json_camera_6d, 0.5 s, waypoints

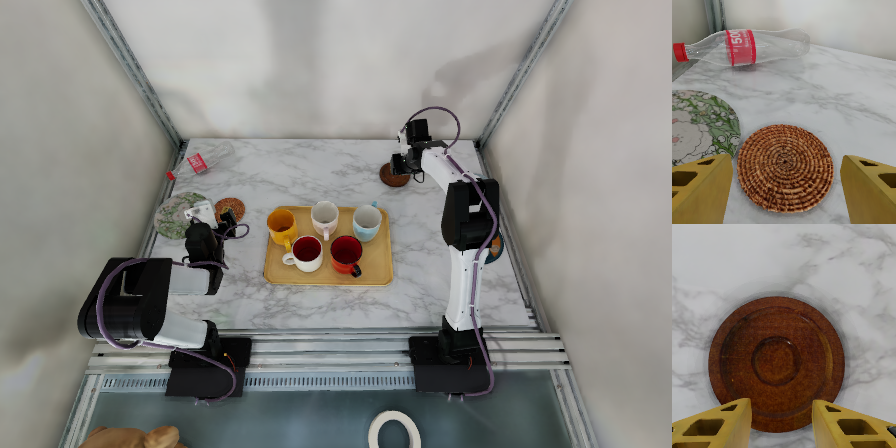R 219 -190 1015, -7 -3 100, 99 -10 6, 31. L -350 -33 878, -21 -69 69, 97 -25 4, 54. Camera 852, 1 -50 -86
{"right": {"position": [0.219, -0.190, 1.015], "rotation": [-0.101, -0.994, -0.037, 0.993, -0.103, 0.062], "gripper": 0.031}, "left": {"position": [-0.350, -0.033, 0.878], "rotation": [-0.144, -0.681, -0.718, 0.968, -0.248, 0.041], "gripper": 0.054}}

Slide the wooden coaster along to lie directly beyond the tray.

{"right": {"position": [0.210, -0.189, 1.074], "rotation": [-0.100, -0.995, -0.018, 0.993, -0.101, 0.060], "gripper": 0.030}, "left": {"position": [-0.352, -0.045, 0.903], "rotation": [-0.136, -0.910, -0.392, 0.983, -0.172, 0.058], "gripper": 0.030}}
